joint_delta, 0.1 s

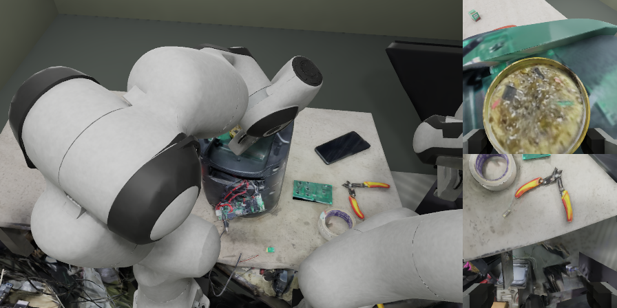R joints 36 -27 -79 -151 -41 138 -42, 324 -442 181, 0 0 -100, 98 -20 0, 77. L joints -10 -25 -24 -157 19 133 -55, 340 29 259, 23 33 -92, 81 -58 -1, 70. Camera -315 5 971, 64 8 -77, 12 -99 0

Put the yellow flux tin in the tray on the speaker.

R500500500500500500500501 L501497499497501506496508
